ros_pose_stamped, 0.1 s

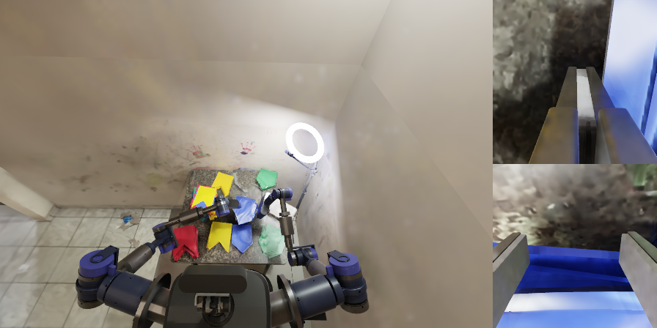R 516 -162 75, 9 28 -96, -95 30 0, 50. L 548 12 81, 31 -19 -93, -10 -98 16, 0. Camera -96 -66 1356, 63 -1 -78, 1 -100 2
right_pose: {position: {x: 0.5163, y: -0.1623, z: 0.0748}, orientation: {x: -0.585, y: 0.798, z: 0.085, w: 0.119}}
right_gripper: {position: 0.0505}
left_pose: {position: {x: 0.5476, y: 0.0117, z: 0.0807}, orientation: {x: 0.982, y: -0.034, z: 0.160, w: 0.089}}
left_gripper: {position: 0.0000}

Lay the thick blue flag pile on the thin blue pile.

right_pose: {position: {x: 0.5076, y: -0.1594, z: 0.0758}, orientation: {x: -0.591, y: 0.793, z: 0.089, w: 0.121}}
right_gripper: {position: 0.0503}
left_pose: {position: {x: 0.5352, y: 0.0088, z: 0.0812}, orientation: {x: 0.982, y: -0.025, z: 0.162, w: 0.092}}
